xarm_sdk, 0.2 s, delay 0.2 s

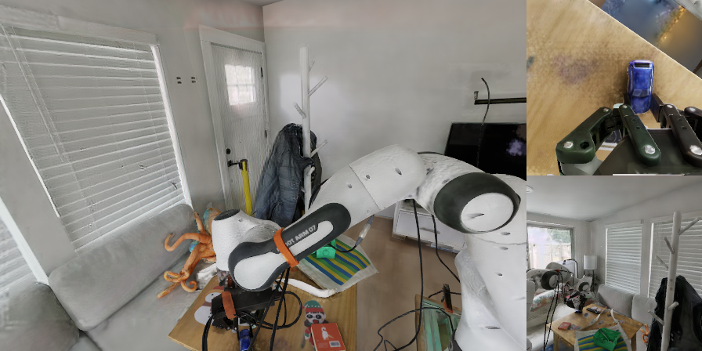R 550 287 22, -14 16 -98, 75 66 0, 31. Camera 269 571 632, 50 -79 -36, -86 -51 -7
arm.set_servo_cartesian([550.1, 286.7, 21.6, 179.8, -11.9, 131.6])
arm.set_gripper_position(302)

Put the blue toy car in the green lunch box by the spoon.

arm.set_servo_cartesian([540.5, 226.2, 105.0, 180.5, -10.3, 127.2])
arm.set_gripper_position(4)
